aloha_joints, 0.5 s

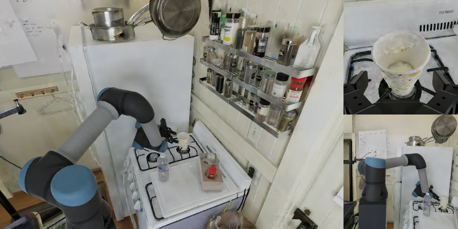R joints -145 -12 80 -198 -137 41, 643 390 124, 78 -35 -52, -41 -91 0, 85. Camera 41 -473 999, 46 70 -54, 84 -55 0
[-2.535, -0.207, 1.389, -3.453, -2.391, 0.718, 1.00]

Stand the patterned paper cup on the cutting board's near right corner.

[-2.592, -0.101, 1.242, -3.471, -2.365, 0.645, 0.99]
